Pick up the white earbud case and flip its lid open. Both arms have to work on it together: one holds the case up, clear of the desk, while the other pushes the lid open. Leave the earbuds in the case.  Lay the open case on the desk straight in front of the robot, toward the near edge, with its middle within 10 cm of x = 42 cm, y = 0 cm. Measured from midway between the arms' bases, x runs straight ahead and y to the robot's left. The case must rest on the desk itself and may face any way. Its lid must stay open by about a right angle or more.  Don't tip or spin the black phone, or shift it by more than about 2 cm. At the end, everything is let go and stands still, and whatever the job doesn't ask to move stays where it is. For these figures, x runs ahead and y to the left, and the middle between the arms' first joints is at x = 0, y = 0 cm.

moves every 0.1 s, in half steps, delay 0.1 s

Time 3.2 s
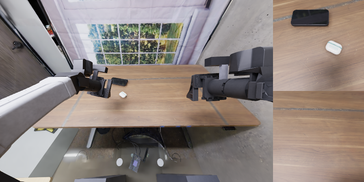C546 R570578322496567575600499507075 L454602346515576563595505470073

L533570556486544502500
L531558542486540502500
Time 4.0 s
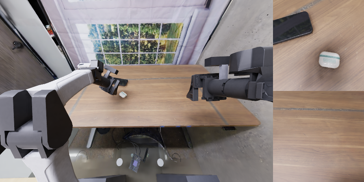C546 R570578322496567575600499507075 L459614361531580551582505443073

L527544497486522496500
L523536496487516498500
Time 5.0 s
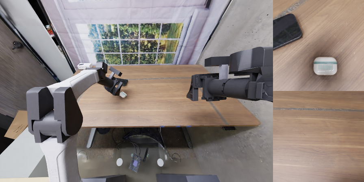C546 R570578322496567575600499507075 L462619364537581545575503433073

L512524487490504498500
L512526487490504498500
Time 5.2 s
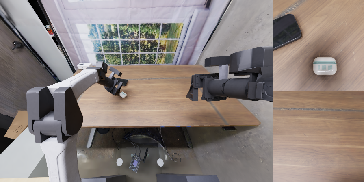C546 R570578322496567575600499507075 L463619364538581544574502433073

L511524488490504498500
L508518491493502498500
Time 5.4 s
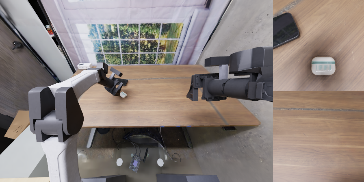C546 R570578322496567575600499507075 L463622363539582541573499432073

L503506495
hold
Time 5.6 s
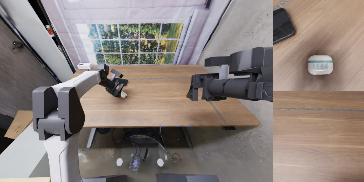C546 R570578322496567575600499507075 L464623362539583540573498432073

L498494501
L498494501
L498496501
L498494501
L498496501
L498496501
L498496501
L498496501
L498496501
L498496501
L498496501
L498496501
L498496501
L498496501
L498496501
hold
L508500509
L520502517
L532512530
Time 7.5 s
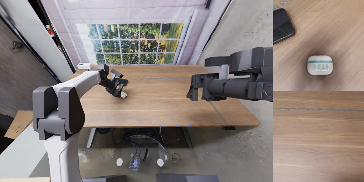C546 R570578322496567575600499507075 L464622363539582541573499432073

L544522541500498500500
L535536528496496501500
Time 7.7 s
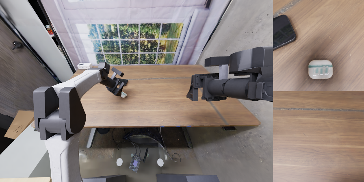C546 R570578322496567575600499507075 L469619368541580544572501431073

L524560516490494504500
L512568511488494505500
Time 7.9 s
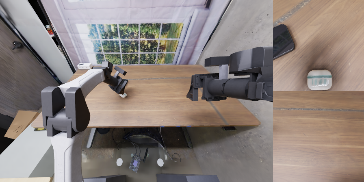C546 R570578322496567575600499507075 L471621368541580543572500431073

L507566517493494504500
L506552516494494502500
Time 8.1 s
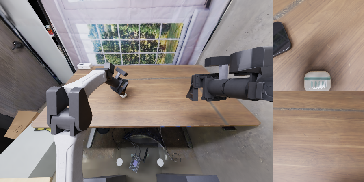C546 R570578322496567575600499507075 L471625369540581542573499432073

L506544513495496504500
L506540513
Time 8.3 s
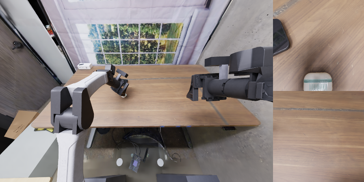C546 R570578322496567575600499507075 L472627369540582542573499432073

L506542513
L506546513
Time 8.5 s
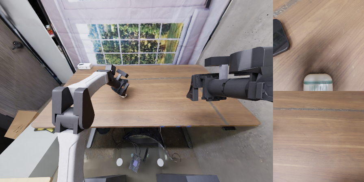C546 R570578322496567575600499507075 L472627370540581542573499432073

L504544510497496503500
L502546509495496504500
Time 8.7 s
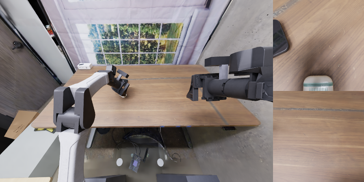C546 R570578322496567575600499507075 L472628370540581542573499432073

L504546507495496504500
L504548505494498502500
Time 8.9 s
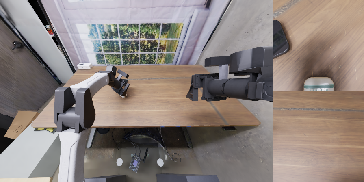C546 R570578322496567575600499507075 L473629371540581543574500432073

L504548502494498502500
L503544500493498504500
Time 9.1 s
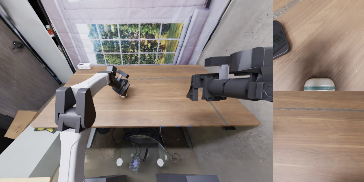C546 R570578322496567575600499507075 L473629371540581543574500432073

L502540499493498504500
L500540497493498504500
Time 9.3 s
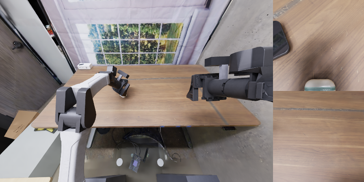C546 R570578322496567575600499507075 L473630372540581544574500432073

L500540497493498504500
L500534497494498502500
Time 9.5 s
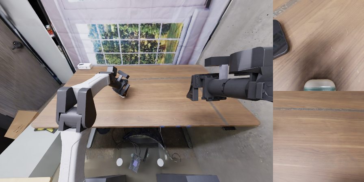C546 R570578322496567575600499507075 L473632371539582542574499432073

L500518500
hold
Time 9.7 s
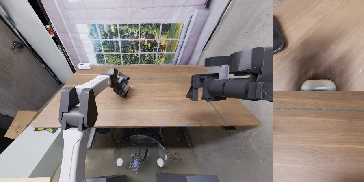C546 R570578322496567575600499507075 L473635371539583541574499433073

hold
hold
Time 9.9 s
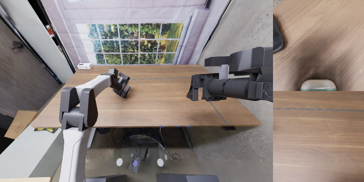C546 R570578322496567575600499507075 L473635371538583541574499433073

hold
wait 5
L500500500500500500460
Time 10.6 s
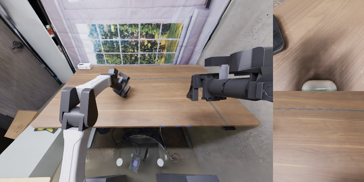C546 R570578322496567575600499507075 L473635371538583541574499433067

L500500500500500500460
L500500500500500500460
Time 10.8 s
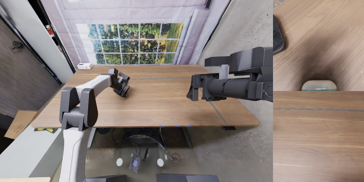C546 R570578322496567575600499507075 L473635371538583542574499433058

L502500499500500500460
L502500499500500500460
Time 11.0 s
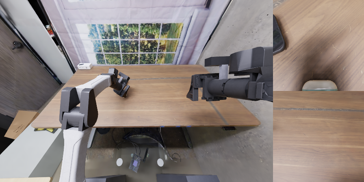C546 R570578322496567575600499507075 L473635371538583542574499433058

L502500499500500500460
R483510507497492500460 L502480499
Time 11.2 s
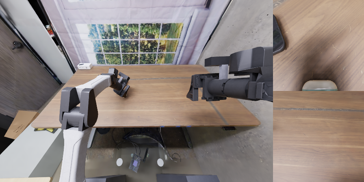C546 R570578322496566575600499507068 L473634371538583542574499433058

R464520513496482498460 L503462497
R448532522493468498460 L509436492497510497490
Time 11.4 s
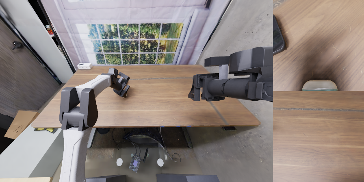C546 R569579322495567574600498508039 L473634371538582542574499433058

R436540527492458497462 L514416485498518494490
R436540527493452498483 L523418472496532490490
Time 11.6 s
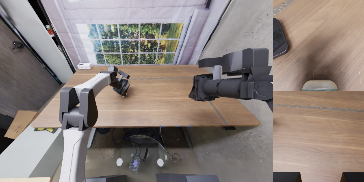C546 R565582324489569571599498517001 L473627373539582543573500432058

R437534526494448500500 L531436454492542485490
R439526524497444500500 L535458440487548482490
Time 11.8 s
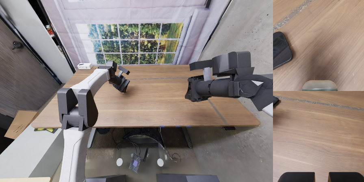C546 R561585325481571568596499528000 L475620373544580541568500426058

R442522525498442501500 L538468437488552481490
R441522520500440503500 L541480437490552477490
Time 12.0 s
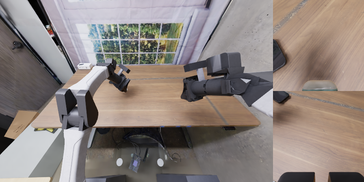C546 R557587327473572564592499540000 L478616370552578535559497419058

R442522516501440504500 L543486433492552475490
R442524513501440507500 L545488433495550473490
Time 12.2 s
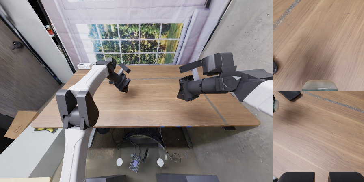C546 R554589329464572559586500552000 L481615366559576527549494413058

R444524512502438509500 L548486439498550470490
R444522512504438510500 L551486439501548467490
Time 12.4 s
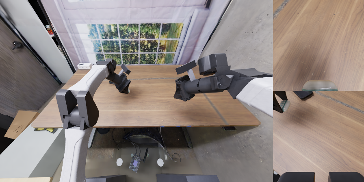C546 R550590330455571554578501563000 L484614363566573521538491408058

R446522508505440512500 L554488437502548466490
R447522504506440513500 L557492434504546465490
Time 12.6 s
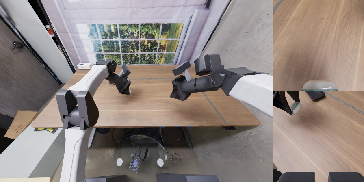C546 R545592332444569547566502575000 L487615359574567512525489404058

R448524501506442516500 L558488430505544463490
R449524500506442519500 L567478428508542461490
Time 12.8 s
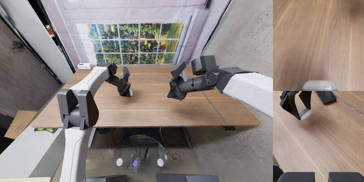C546 R542594333436566540555502584000 L490619354579562503515486402058

R451526498507444520500 L573464428514542458490
R452524497507448520500 L578450431520536456490
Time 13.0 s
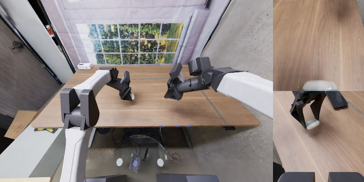C546 R539595333430563534546503589000 L494621350582557497507484402058

R456520496507454520500 L575442440523532456490
R466514495506462519500 L560440456521524463490
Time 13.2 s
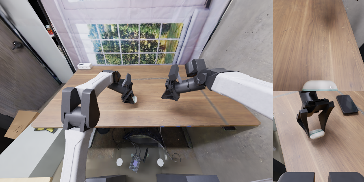C546 R535597334423558526534502594000 L500621343587548490496486401058

R471512494505470517500 L551444471522518467490
R475512493503476513500 L541450474519512473490
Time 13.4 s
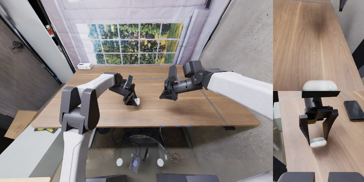C546 R534597334420555523529501596000 L503620342589545488492488401058

R479512494502480511500 L534454472516510476490
R482512495501482510500 L532452479516508478490
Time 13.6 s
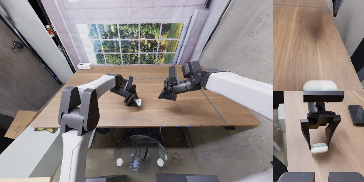C546 R532598334417553520524500597000 L505621339590541486490490401058

R483512496498486510500 L528452483515506481490
R485512495497488508500 L524454485514506482490
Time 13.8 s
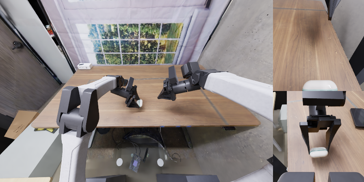C546 R532598334416551519521499598000 L507621339591540486488492401058

R486514493497488508500 L522454486512504484490
R486514493497490508500 L522456486510504484490
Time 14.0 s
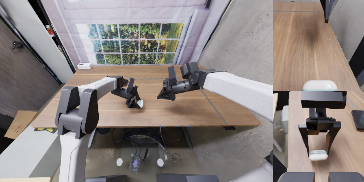C546 R531598335415550517519499598000 L508620338591538486487494401058

R486514493497490508500 L521456482508504485490
R486514493497492505500 L520456483507504486490
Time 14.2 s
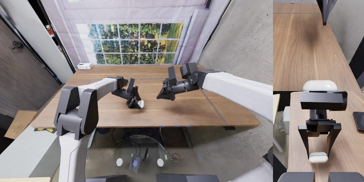C546 R530598334414549516518499598000 L509621337592537485486495401058

R490514495497492505500 L515456487506504489490
R492512497495494504500 L511456491506502489490
